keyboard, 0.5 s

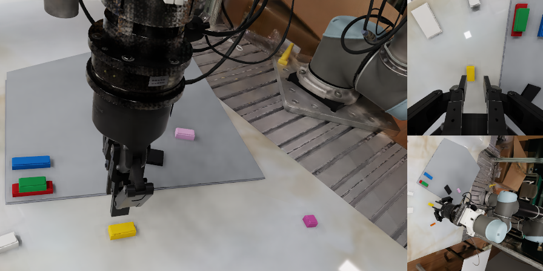R -11 363 315, 1 100 0, -36 0 93, 29. Camera 427, 16 61 78, 97 -25 0

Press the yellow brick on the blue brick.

> d5 f3 s2 x1
